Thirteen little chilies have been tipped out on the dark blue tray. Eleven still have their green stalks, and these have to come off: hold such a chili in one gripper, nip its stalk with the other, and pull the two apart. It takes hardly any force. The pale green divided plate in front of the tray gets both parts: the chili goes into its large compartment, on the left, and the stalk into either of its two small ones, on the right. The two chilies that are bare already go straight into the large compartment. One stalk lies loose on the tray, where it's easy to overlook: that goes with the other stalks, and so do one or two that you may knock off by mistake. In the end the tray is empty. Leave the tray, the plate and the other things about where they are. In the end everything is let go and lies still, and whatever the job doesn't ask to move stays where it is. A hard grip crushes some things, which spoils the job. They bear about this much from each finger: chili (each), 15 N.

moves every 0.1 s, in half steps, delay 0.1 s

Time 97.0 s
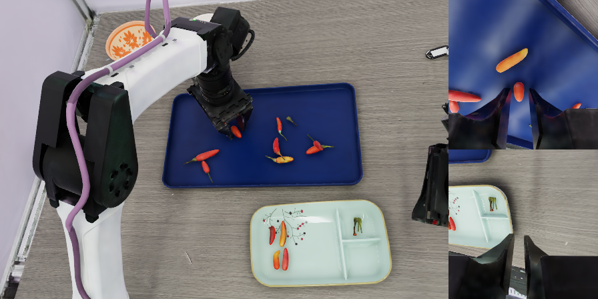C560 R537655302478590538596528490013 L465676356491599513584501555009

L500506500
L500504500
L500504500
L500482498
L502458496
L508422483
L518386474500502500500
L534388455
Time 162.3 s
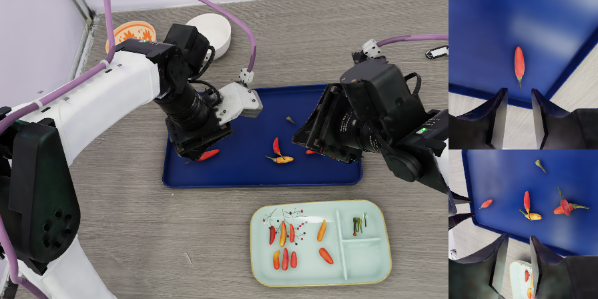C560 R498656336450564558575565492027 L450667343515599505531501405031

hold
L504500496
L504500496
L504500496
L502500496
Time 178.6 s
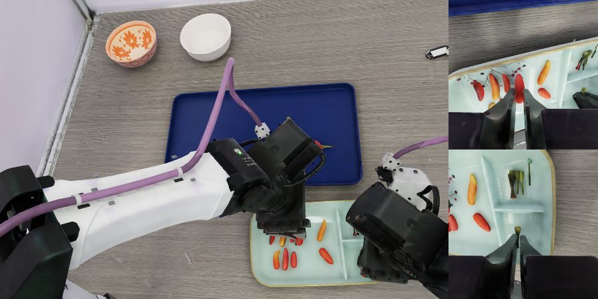C560 R517673290477589539596528491004 L493673303527595514596474492010

hold
hold
hold
hold
R498498500500500502514 L500500498500500500508
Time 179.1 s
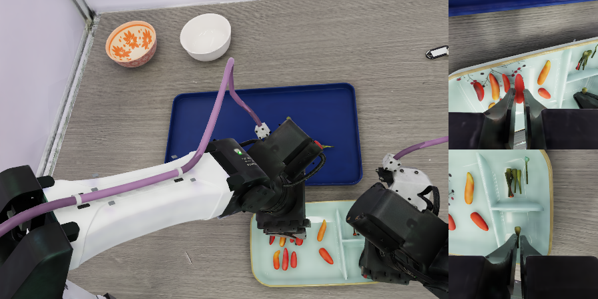C560 R518673290478590538596528491004 L493673303527595514596474492010

R498498500500500502509 L498500498500500500508
R498498500500500502507 L498498500500500500507
L500498500
R498474502 L498474502
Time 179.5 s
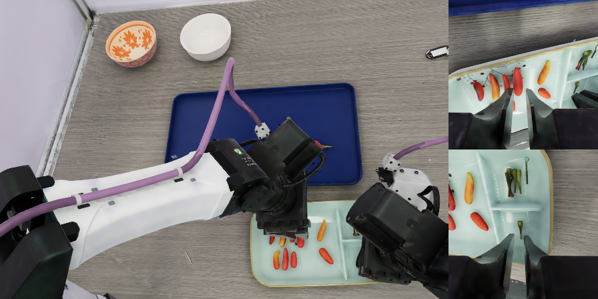C560 R518673290478590538596527491012 L493673303527595514596474492017

R496452504 L497452506
R493420527505502510500 L492430537501496508500
R481390554512504523500 L491410573503492512500
R477402575515504529500 L487424598504490516512
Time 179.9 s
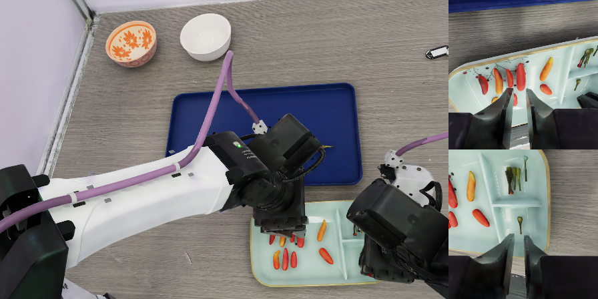C560 R518666293477589540595529489012 L493666307525596514597475495017

R478430579513500527500 L473464597502490522512
R473456577512496523500 L458500580497494530509
R466462584514494525515 L457510575495496531500
R457458593517494529515 L466498582499496526500
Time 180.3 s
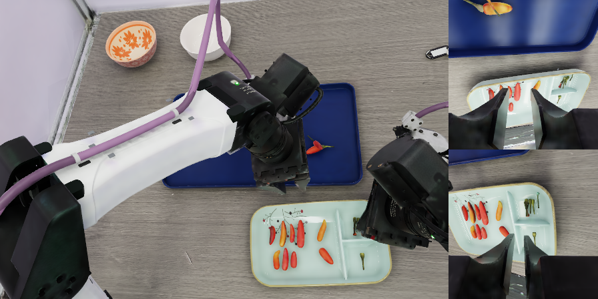C560 R518661302473586544592537485014 L491663321517597515598482502029

R453450599521494532512 L470492587502496524500
R450446605523494534500 L468500587502496524500
R450446603523494532500 L468512582502496524500
R453446597523494530500 L467520574500496524500
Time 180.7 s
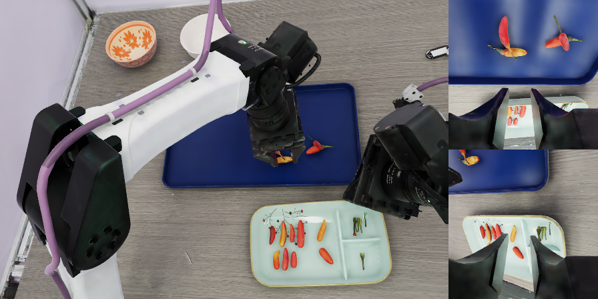C560 R516659315465580548587547483027 L488665336506599515599492508029

R457448579523492526500 L471514553500498520500
R461454570522492524500 L479502530501502514500
R464458566520492522500 L485488512503504510500
R466462566520494520500 L490482505503504506500
